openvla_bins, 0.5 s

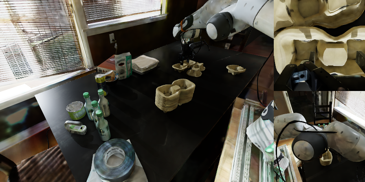R 402 -232 1132, 8 84 54, -80 38 -47, 75. Camera 540, -4 -81 -58

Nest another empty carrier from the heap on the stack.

129 139 135 126 129 128 216
